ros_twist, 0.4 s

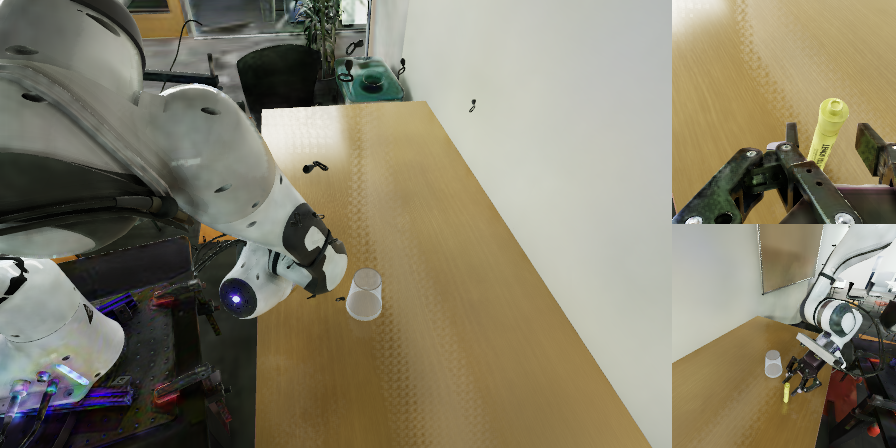R 471 109 92, 51 61 -61, 77 -64 0, 48. Camera 324 -467 798, 25 67 -70, 94 -35 1

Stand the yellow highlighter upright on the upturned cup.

twist: {linear: {x: 0.015, y: 0.015, z: -0.016}, angular: {x: 0.00, y: 0.00, z: 0.00}}
gripper: {position: 0.048}
